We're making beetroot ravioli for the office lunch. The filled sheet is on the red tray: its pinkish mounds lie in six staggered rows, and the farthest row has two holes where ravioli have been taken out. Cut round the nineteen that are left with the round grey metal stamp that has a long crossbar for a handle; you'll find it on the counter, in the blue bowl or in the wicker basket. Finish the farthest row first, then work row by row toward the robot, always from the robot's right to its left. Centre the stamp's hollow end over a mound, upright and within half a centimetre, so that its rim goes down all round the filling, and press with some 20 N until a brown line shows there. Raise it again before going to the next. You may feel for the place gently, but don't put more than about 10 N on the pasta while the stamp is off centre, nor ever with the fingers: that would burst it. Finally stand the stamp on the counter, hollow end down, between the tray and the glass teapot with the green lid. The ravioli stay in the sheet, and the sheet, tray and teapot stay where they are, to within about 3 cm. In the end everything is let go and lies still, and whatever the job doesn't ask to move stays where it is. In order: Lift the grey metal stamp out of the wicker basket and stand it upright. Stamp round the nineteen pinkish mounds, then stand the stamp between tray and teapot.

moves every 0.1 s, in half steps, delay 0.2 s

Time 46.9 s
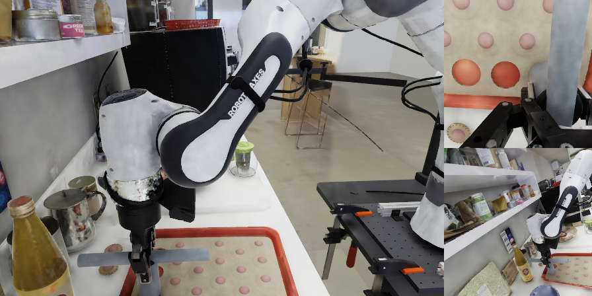C522 R467613364501600499507499400044e565487395

R497502498
hold
hold
hold
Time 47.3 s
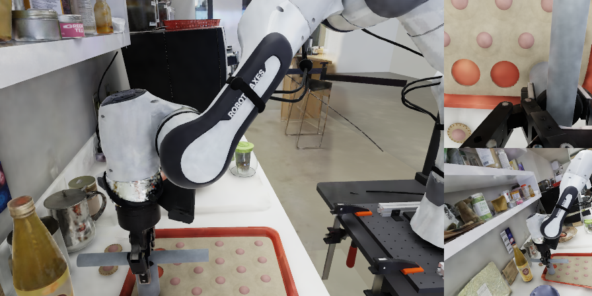C522 R466613364500600500506500400044e564488394

hold
hold
hold
hold
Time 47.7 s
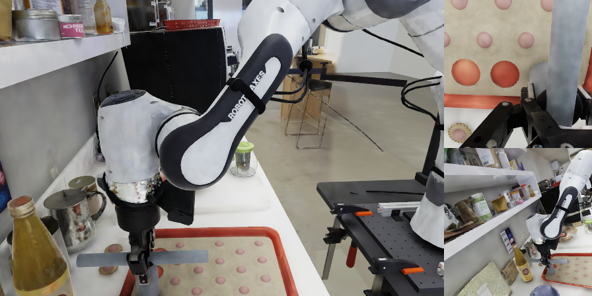C522 R466613364500600500506500400044e564488394

hold
R496510499
R491522499
R488530499498500499490
R487536498
R497552498498500496490
R507568497498500492490
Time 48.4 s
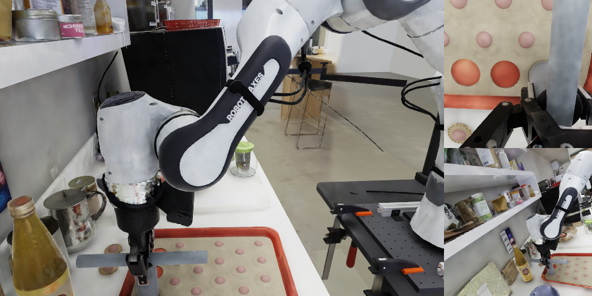C522 R466613364500600500505500400044e564488394

R520584499499500490490
R533602498500498486490
R533602498499498487490
R533602498499498487490
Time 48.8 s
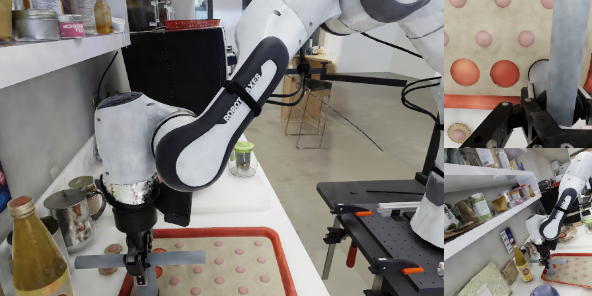C522 R465614364501600500505500400044e564489394

R533602498499498487490
R533602498499498487490
R533602498499498487490
R533602498499498487490
R533602498499498487490
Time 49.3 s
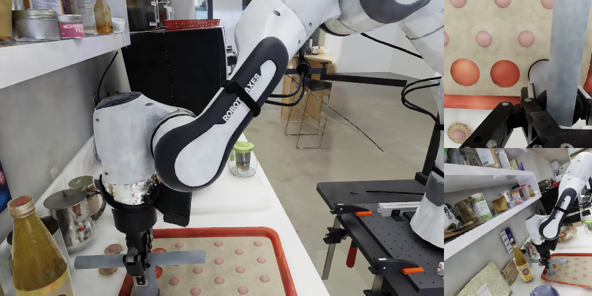C522 R465614364501600500505500400044e564489393

R533602498498498489490
R519540501499498497490
R503480502499500504490
R505456503501498506490
R505430503502498508490
R533428527503482507490
R560434547504466505490
R583456585503474502490
